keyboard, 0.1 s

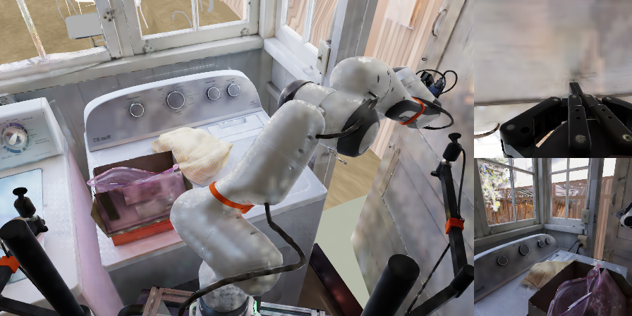R 661 636 1036, 83 8 55, -7 100 -3, 0. Camera 892, 0 68 73, 100 0 0

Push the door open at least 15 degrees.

> r1
